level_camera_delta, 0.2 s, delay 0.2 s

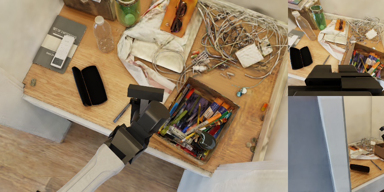R 11 853 171, 15 71 69, 98 -5 -17, 0. Camera 1007, 0 97 25, 100 0 0

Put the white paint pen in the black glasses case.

R481486457524509490514
